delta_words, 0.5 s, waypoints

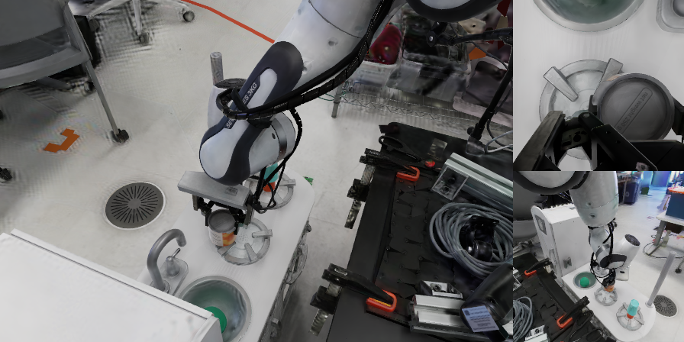R -77 747 493, -10 96 -26, -95 -1 33, 65. Camera 813, 0 75 66, 100 0 0

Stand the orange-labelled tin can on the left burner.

R right 39 up 13 away 1 tipaway 1 cw 6 tipright 1 close 40
